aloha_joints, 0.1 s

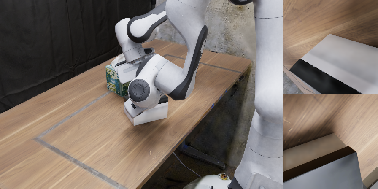R joints 17 46 11 -82 13 101 116, 540 75 121, -54 14 -83, -67 -66 33, 67. L joints 3 15 -1 -145 -93 131 -25, 451 165 110, 29 -75 -60, 52 65 -56, 0. Camera -66 1006 701, 49 -72 -50, -83 -56 0
[0.050, 0.255, -0.018, -2.525, -1.618, 2.287, -0.438, 0.00, 0.289, 0.806, 0.193, -1.432, 0.229, 1.765, 2.022, 0.86]

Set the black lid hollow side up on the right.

[0.055, 0.251, -0.015, -2.535, -1.614, 2.283, -0.432, 0.00, 0.286, 0.826, 0.189, -1.404, 0.224, 1.754, 2.016, 0.87]
